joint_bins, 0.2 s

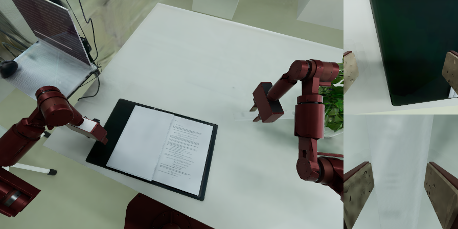R joints 148 -81 -88 -67 5 113 81, 522 -372 45, 0 0 -100, -100 -5 0, 43. L joints 42 76 -45 -95 -42 110 -28, 411 311 41, -6 -7 -100, -37 -92 9, 74. Base. Head 0 62. Camera 179 0 690, 47 0 -88, 0 -100 0

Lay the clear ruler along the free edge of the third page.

116 121 116 100 134 141 115 108 128 128 128 128 128 128 128 255 128 128 128 128 128
